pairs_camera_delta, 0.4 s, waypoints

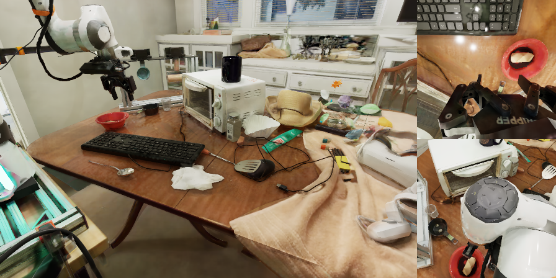R -361 -169 950, 9 81 58, -94 -12 32, 81. Camera 417, -3 -89 -46

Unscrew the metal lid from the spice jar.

position x=+156 y=+10 z=-51 rotation rx=+3.7 ry=-11.1 rz=-5.4 grip=-1
